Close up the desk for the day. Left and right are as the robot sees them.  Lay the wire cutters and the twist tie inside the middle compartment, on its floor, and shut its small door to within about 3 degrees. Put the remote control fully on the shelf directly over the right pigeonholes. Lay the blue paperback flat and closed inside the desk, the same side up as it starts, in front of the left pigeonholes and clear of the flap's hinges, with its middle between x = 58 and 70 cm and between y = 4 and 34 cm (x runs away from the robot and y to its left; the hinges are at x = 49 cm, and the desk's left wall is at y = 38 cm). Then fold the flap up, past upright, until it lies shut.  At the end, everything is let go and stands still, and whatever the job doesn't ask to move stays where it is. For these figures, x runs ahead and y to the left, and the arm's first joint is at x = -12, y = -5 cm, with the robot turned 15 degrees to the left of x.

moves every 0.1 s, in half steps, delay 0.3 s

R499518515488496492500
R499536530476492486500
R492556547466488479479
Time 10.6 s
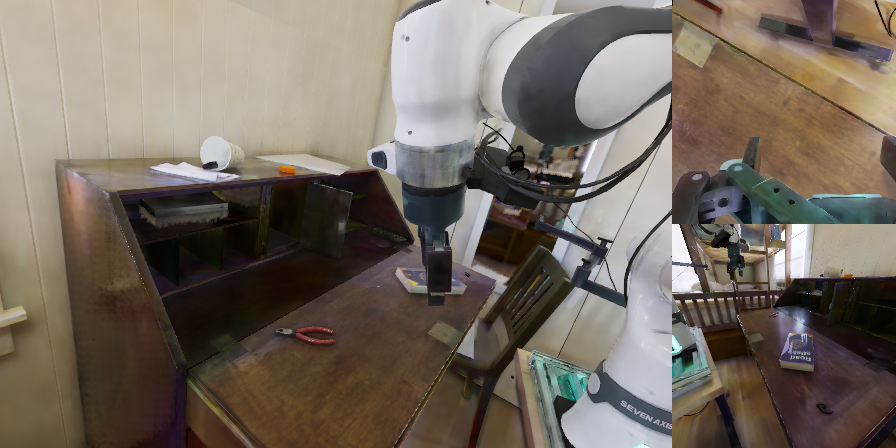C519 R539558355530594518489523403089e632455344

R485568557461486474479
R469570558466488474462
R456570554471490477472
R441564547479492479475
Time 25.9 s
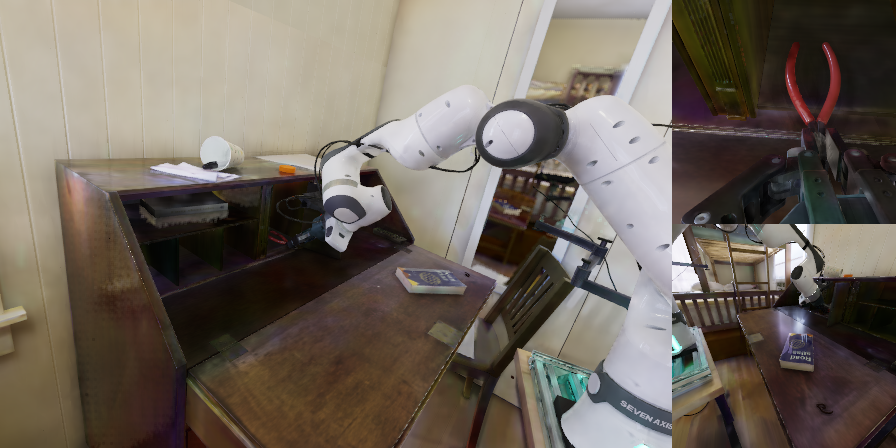C519 R475606484434564540553502585015e573501393

R456516545504504500490
R459512538504504500490
R462510533506502501490
R465510530506502501490
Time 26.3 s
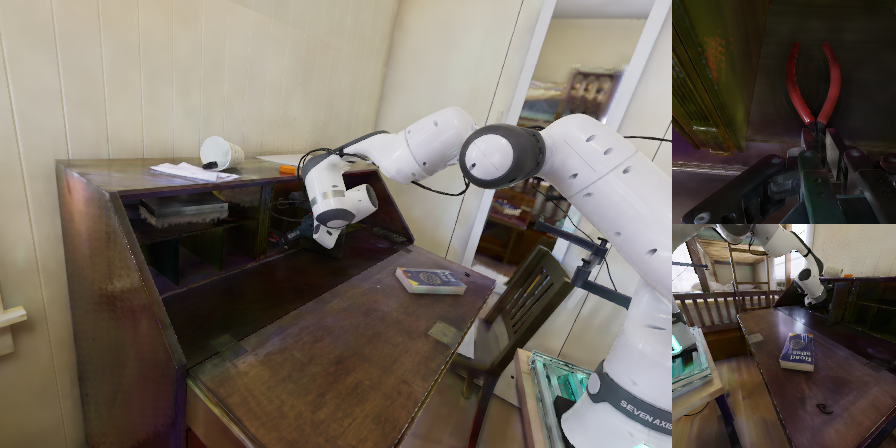C519 R468609491434564540553502585015e570511397

R471508524507502499490
R472510522507500499490
R470512516507500499490
R468514516
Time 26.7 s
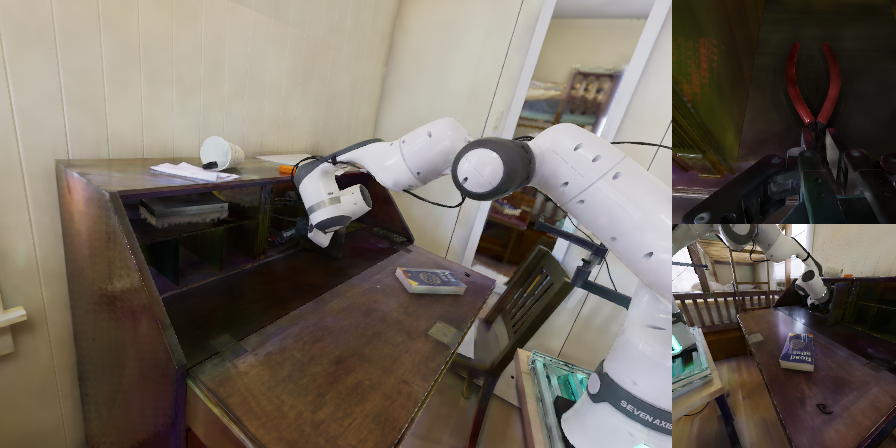C519 R465610495434564540554503584015e569517398

R470514516
R474512512
R476508508
R479504507
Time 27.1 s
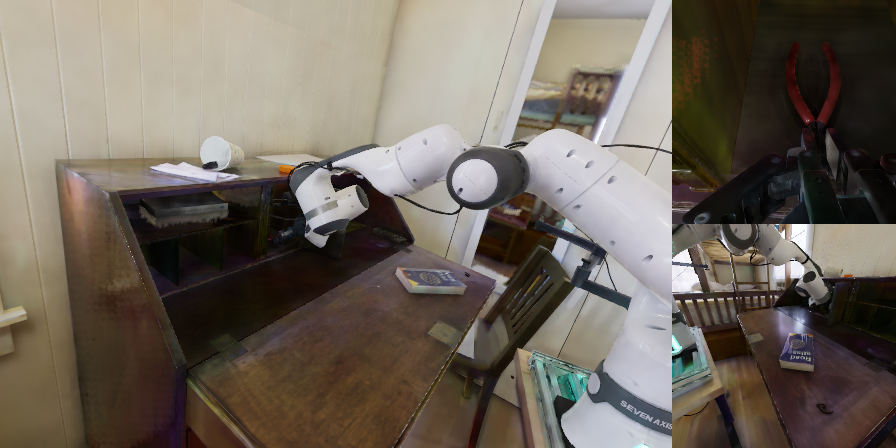C519 R464610497435564541555502583015e568520397

R479502506
R480502504
R481504502
R484506501
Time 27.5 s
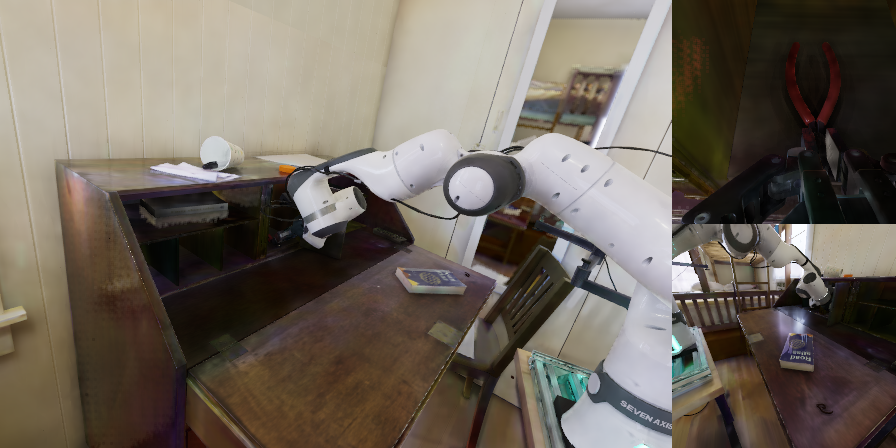C519 R463611498435564542556502583015e567522397

R488506501
R493504501
hold
hold
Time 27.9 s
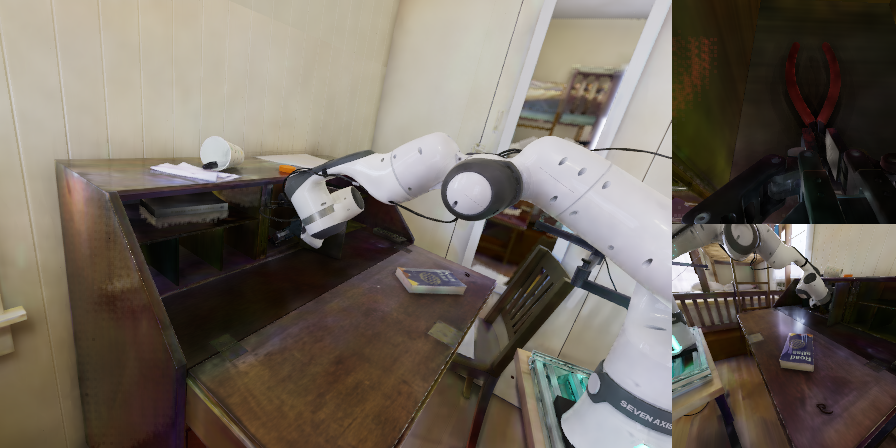C519 R461611498435563543555500584015e566524397

hold
hold
hold
hold
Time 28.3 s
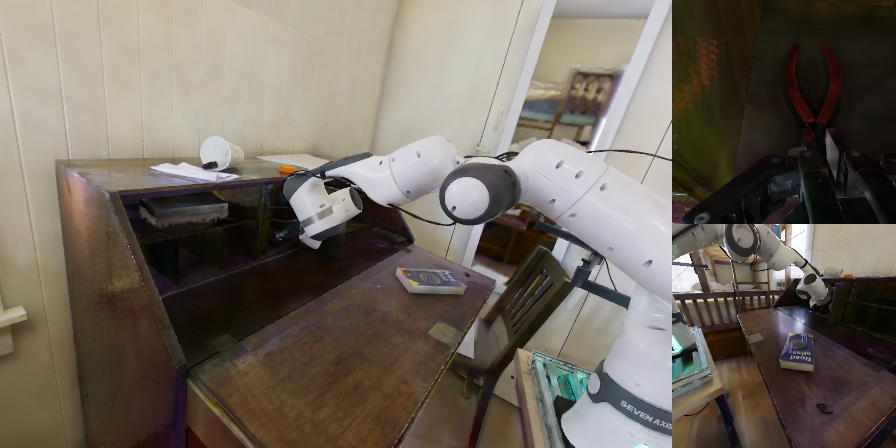C519 R460612498435563543555500584015e566526396

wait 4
R504502500498500499514
R504502500498500499512
R504502500498500499512
hold
hold
R502500496
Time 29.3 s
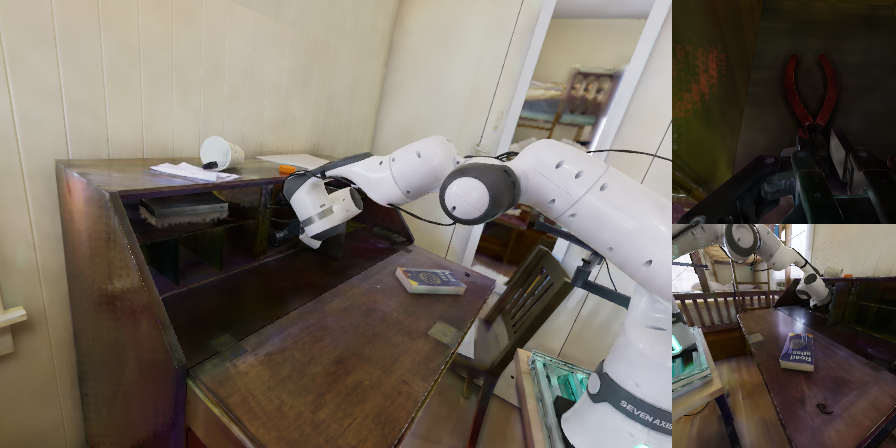C519 R460612498435563542555500584022e566526396

R502500496
R500500496
hold
R499498497
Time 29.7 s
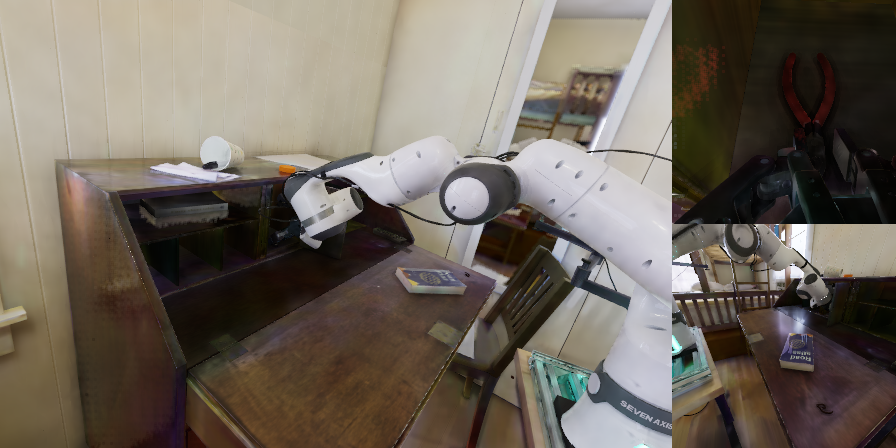C519 R460612498435563542555500584027e566526397

R499498497
R513490486
R527482476
R547472463
R562462455
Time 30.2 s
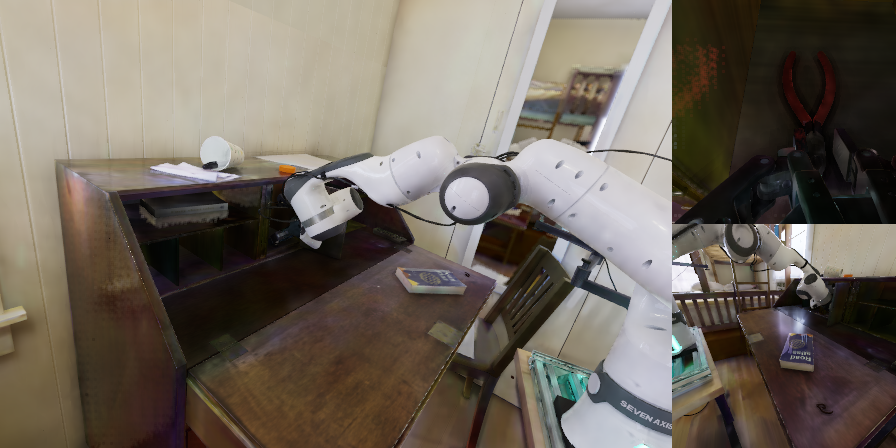C519 R461612498435563542555500584027e566525397

R575454447
R582452442
R583454434
R582456427498496495500
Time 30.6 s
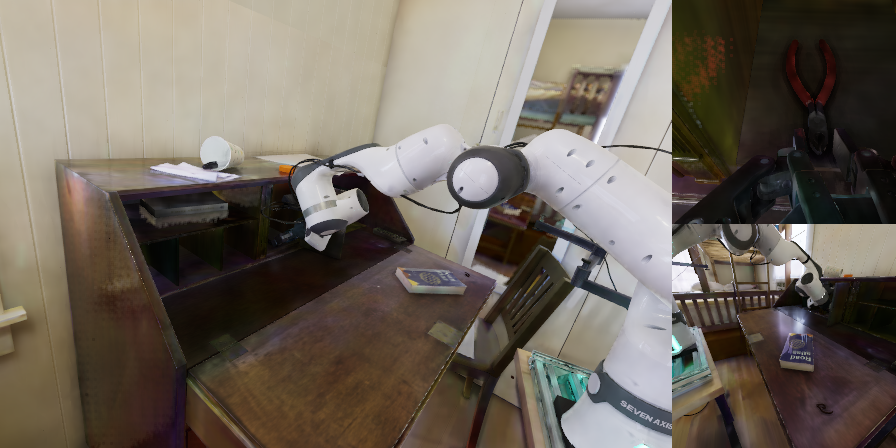C519 R465611494434563542555502583027e568518397

R579460420495494496500
R576460417493492496500
R573460413492492498500
R572460413491492500500
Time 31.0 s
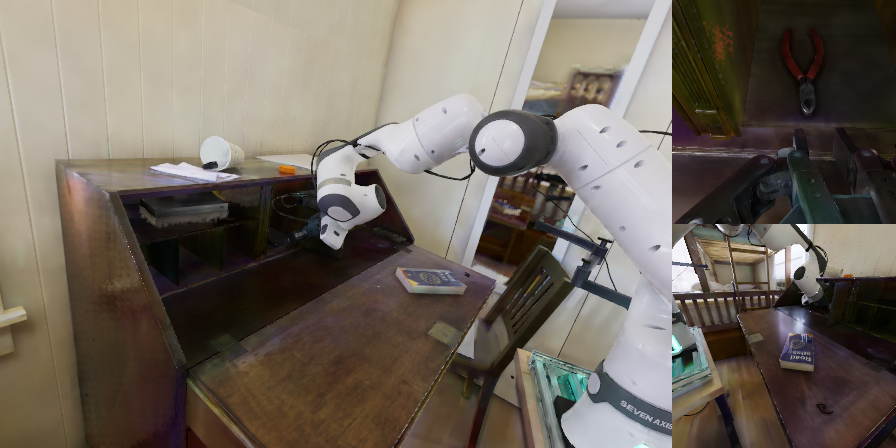C519 R474606489435563543556501583027e573505396

R574458416491494500500
R578456422489494499500
R582454433488494501508
R584454441488494501508
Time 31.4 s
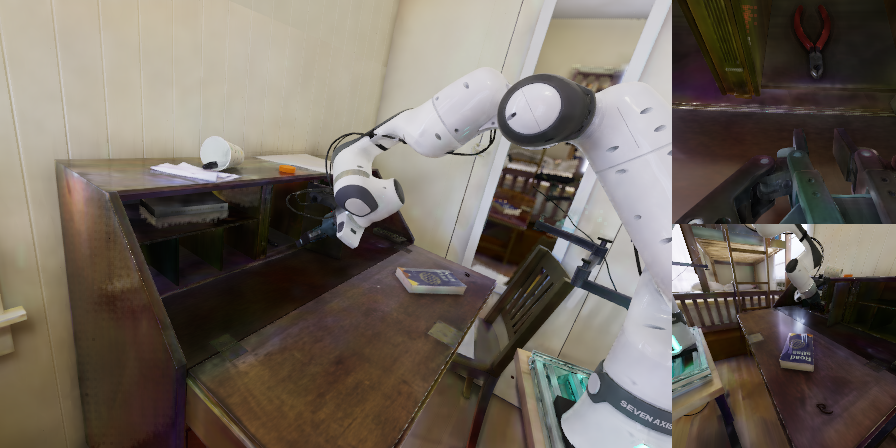C519 R485601477436567538554505584027e580490392

R588458461488494501517
R592462476488494501511
R589468496488496503516
R585472513490496502507
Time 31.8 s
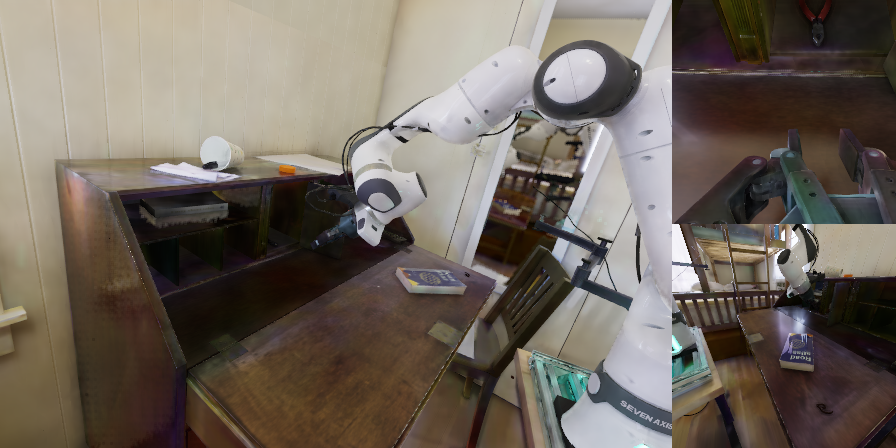C519 R496598470436569534553508584035e587480389

R577476529492498503509
R572478540494498504500
R565482549
R561484558496500503500
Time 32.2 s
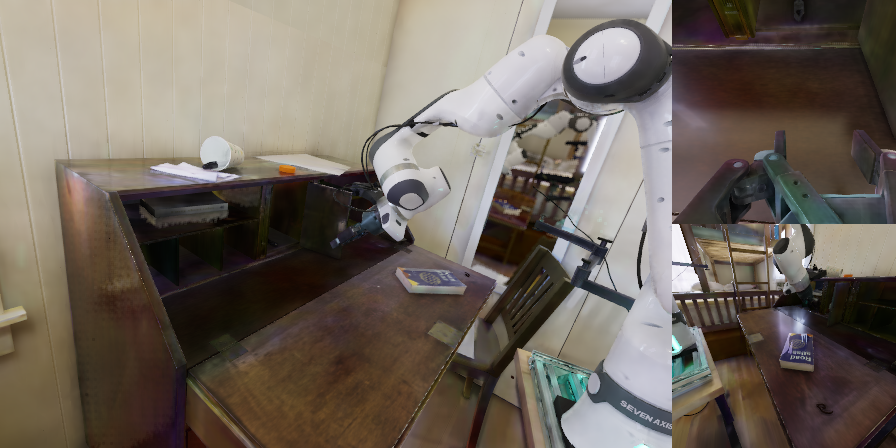C519 R512595470437572528552513584054e597472388

R554486567
R550488571
R547490576
R544492584502502501500
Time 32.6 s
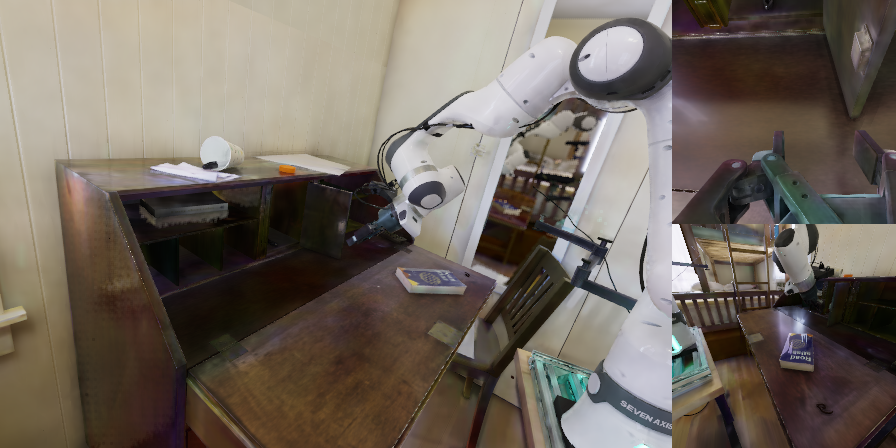C519 R523594477437573525552516584055e602471389

R540494591
R534498599
R530502603505502503500
R530504608505502503500
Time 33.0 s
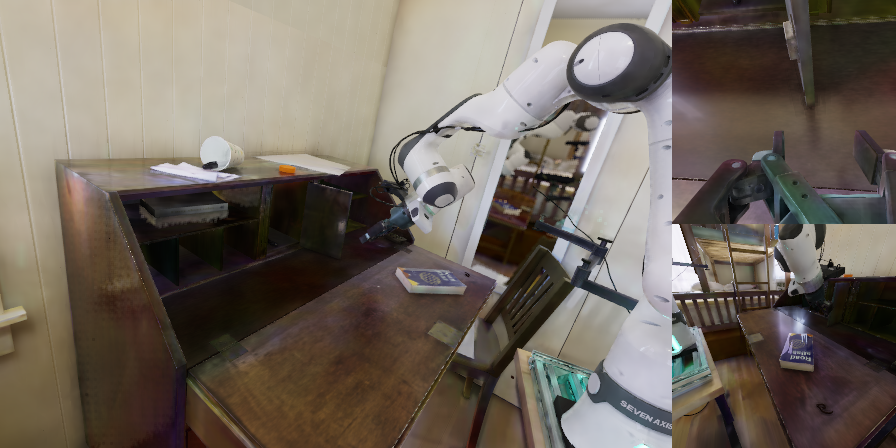C519 R532594485437574525552517583055e605471391

R531506611507504504500
R531506611508504502500
R532506613508504502500
R532506613508502502500
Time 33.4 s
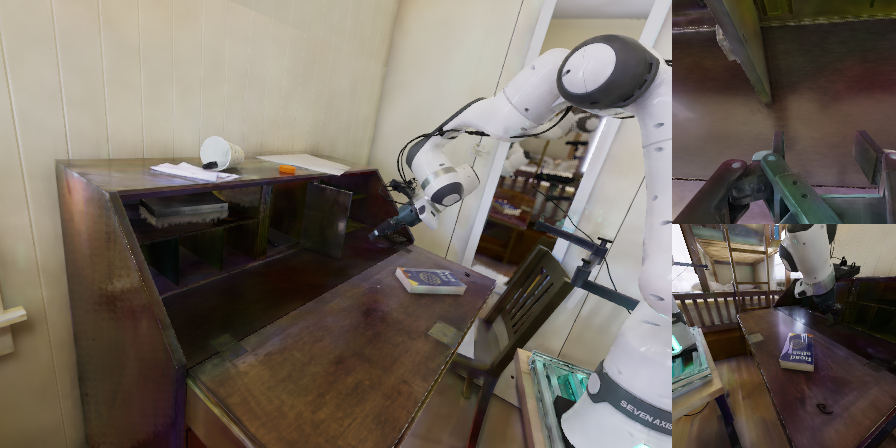C519 R542595496438574526554517583055e607473396

R532504613510502503500
R533504614510502503500
R533506614510504503500
R535506615513504502500
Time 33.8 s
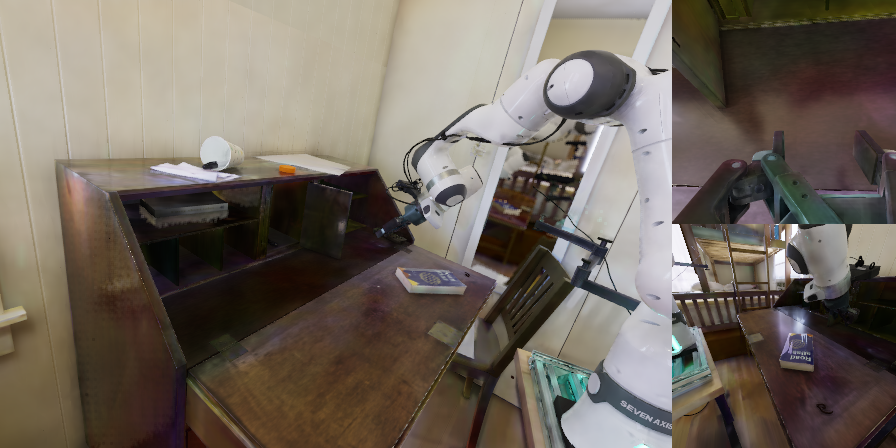C519 R549596508439574528556515581055e607477401

R536506613513504502500
R536504613514504503500
R540504611515504501500
R541502611517504502500
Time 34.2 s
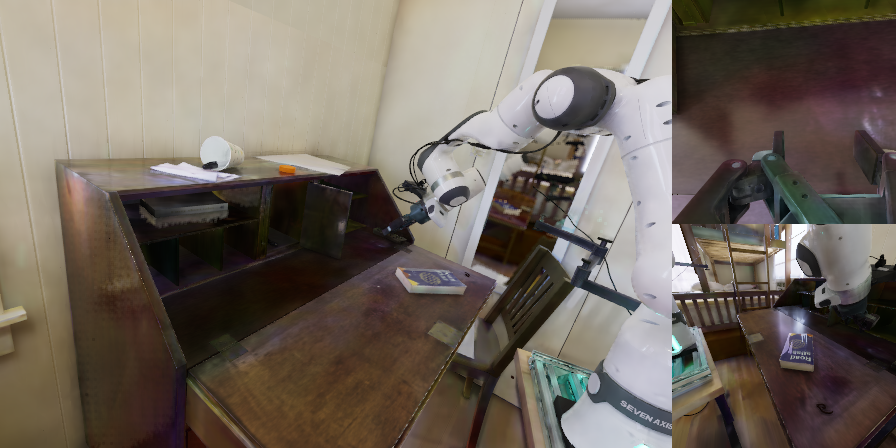C519 R557597520440573532558513580055e608482406

R545502609519502502500
R542502605519502502500
R530500588517500502500
R523498580517500502500
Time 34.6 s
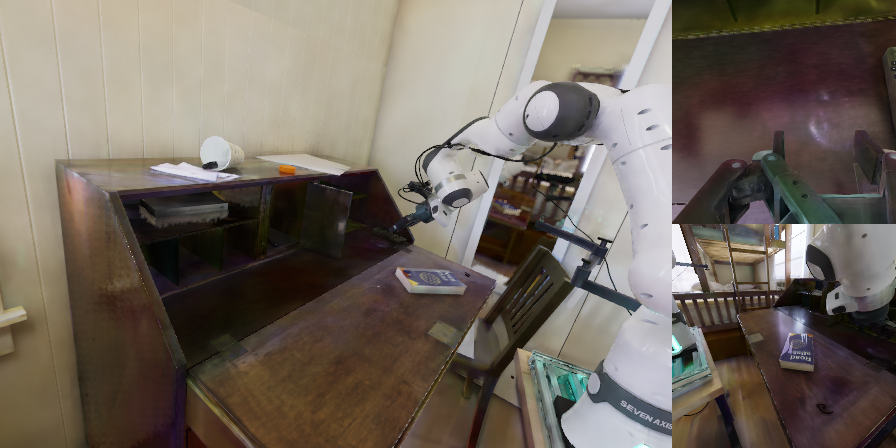C519 R565598531441572537562510578055e610487411

R516496572517500502500
R514494567517500502500
R513494564517500502500
R511494559516500503500
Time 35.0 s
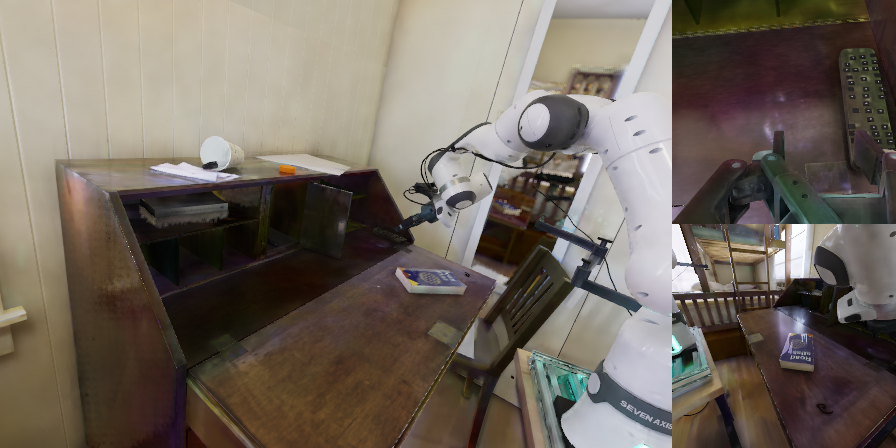C519 R572599539442571541564508577055e612491415

R509494555516500503500
R506494552516500503500
R504494551514500503500
R505494549514500503500
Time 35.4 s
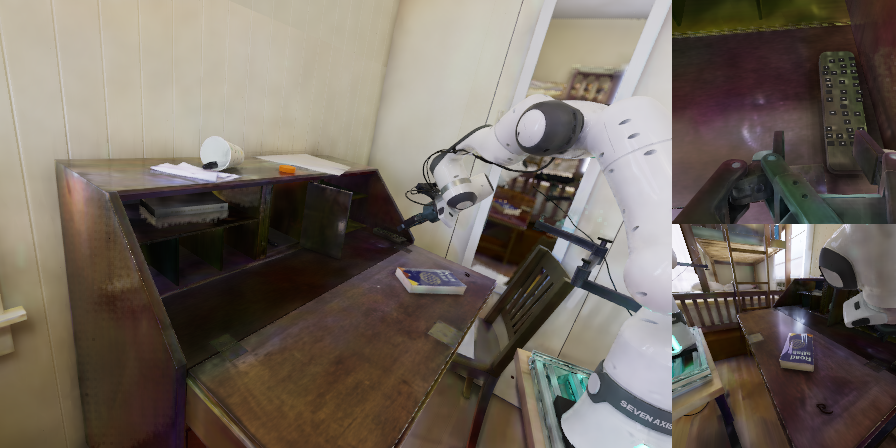C519 R575599543443570543564505576055e612493417

R505494549514500503500
R502494546514500503500
R500492540513500504500
R496492536512498503500
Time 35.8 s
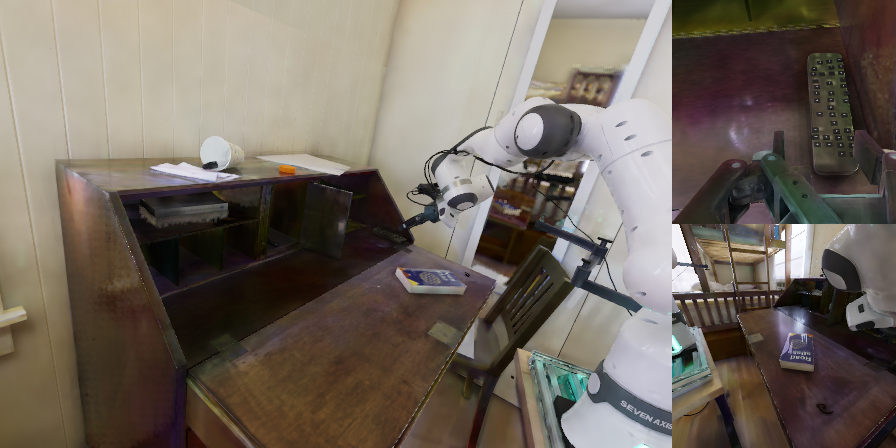C519 R577600546444569545565504576055e613495418

R494492535512498503500
R492492534512498503500
R493492532512498503500
R495494529510498503500
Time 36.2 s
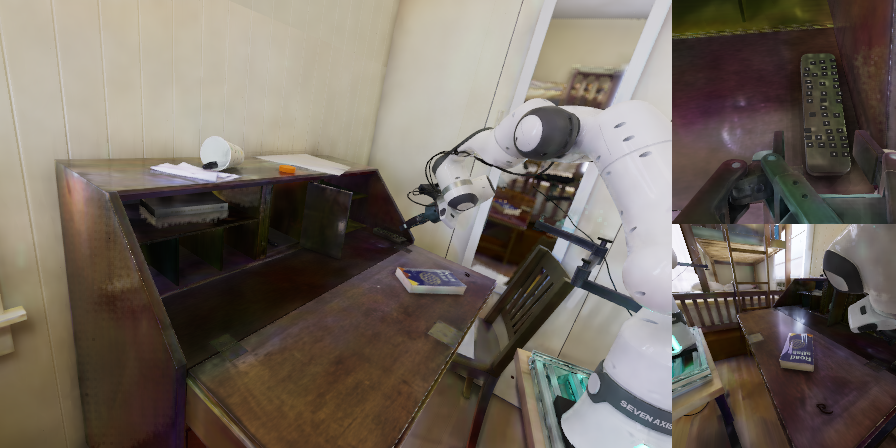C519 R578600547444569546565504575055e613495419

R497496521508498502500
R496496513
R496496505
R497498501
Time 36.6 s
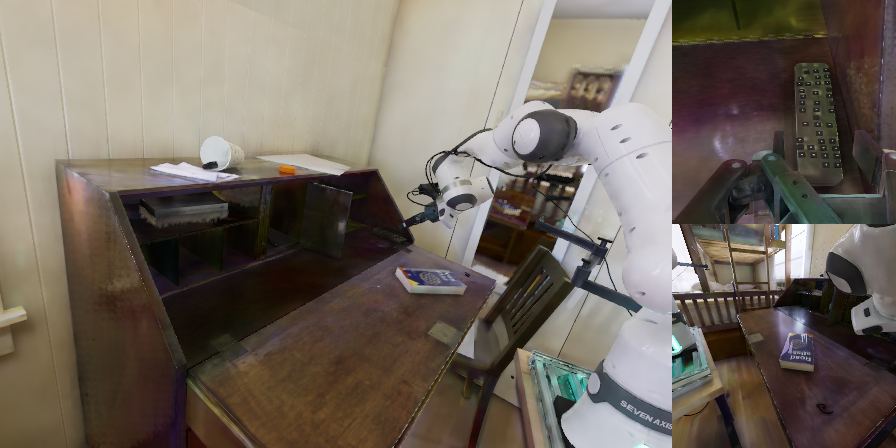C519 R578599550443567548565502576055e613497419

R499498497
R500498496
R500500496
R502500496
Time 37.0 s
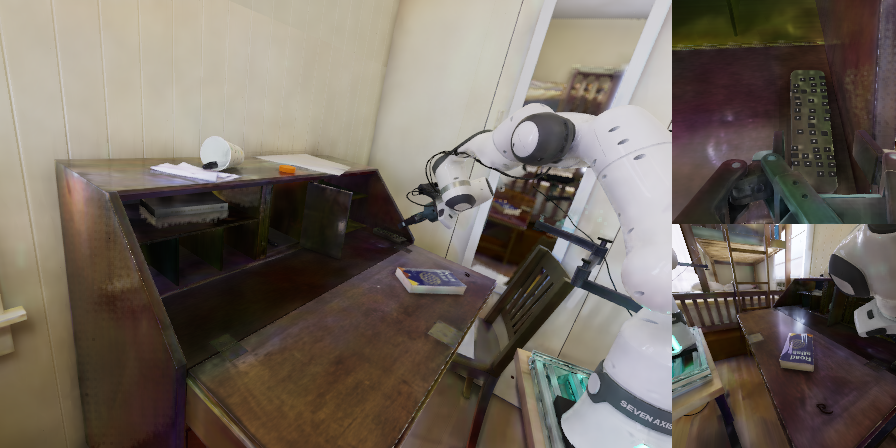C519 R577599552442565549565500576055e614498420

R502500496
R502500496
R502500496
R502500496
R502500496
R504518497502502501500
R504536497503502504500
R507558499505502504500
R509574500505502507500
R509574504506502505500
R507566508505502503500
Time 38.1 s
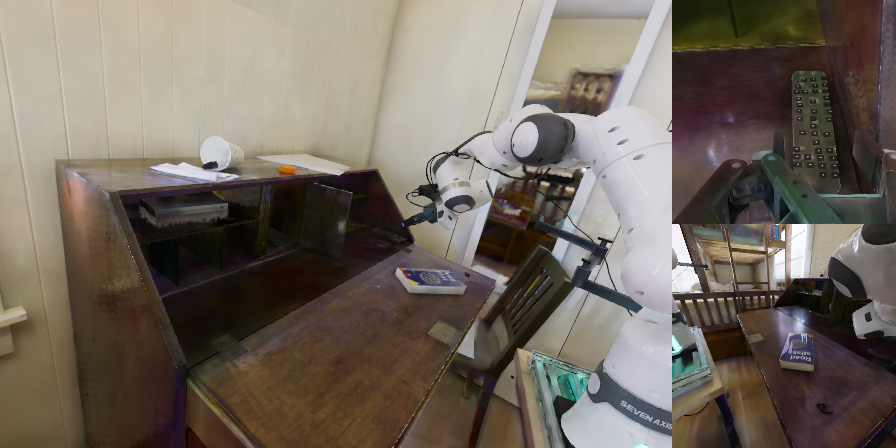C519 R577601552441564550565501576055e614499421

R503550512
R497538516
R496520518
R497510516
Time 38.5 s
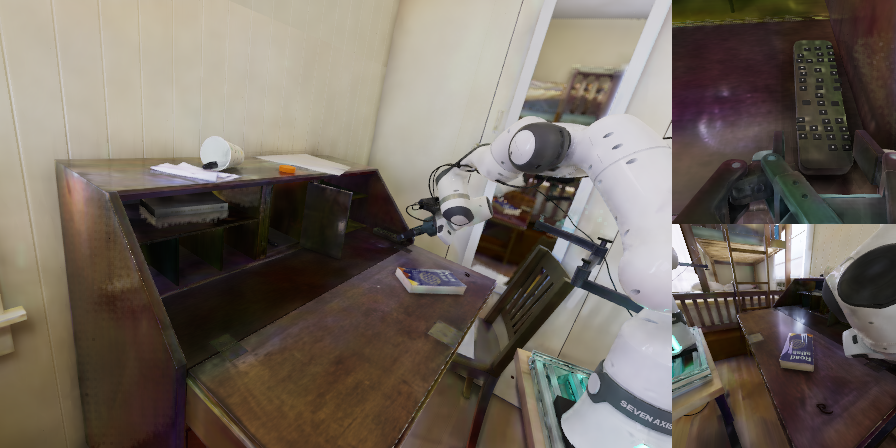C519 R579610550440561551565501576055e616503423

R499504515
R500502513
R500504513503502499460
R501504512503502499460
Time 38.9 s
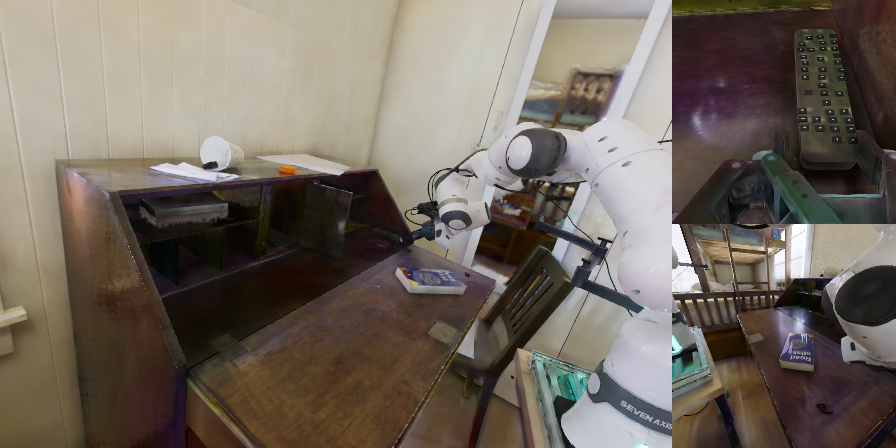C519 R578614550439561551565501576055e616506425

R502506510501502498460
R501506507501502498460
R500506504500502500460
R502506501500500500460
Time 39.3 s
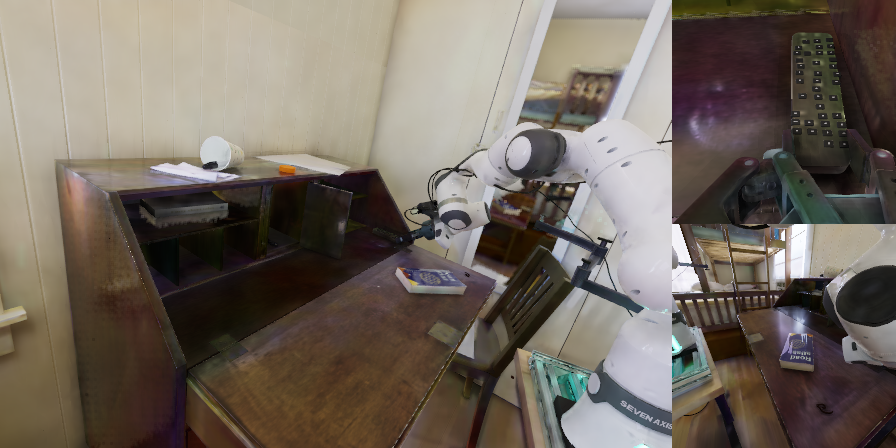C519 R578614551439560552565501576043e616507425

R503506499500500500460
R503506499
R503506499
R501506498
